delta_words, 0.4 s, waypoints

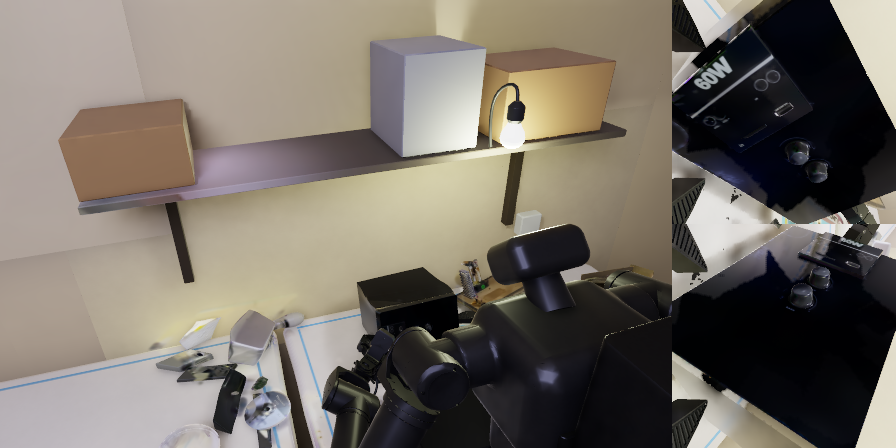R 285 1003 1081, -75 42 51, 40 -32 86, 108. L 124 1002 1035, 38 41 83, 79 32 -52, 108. Camera 1060, -2 48 87, 100 4 0

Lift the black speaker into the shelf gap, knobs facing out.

R left 15 up 19 near 5 tipaway 2 tipright 4 L right 6 up 17 away 1 tipleft 5
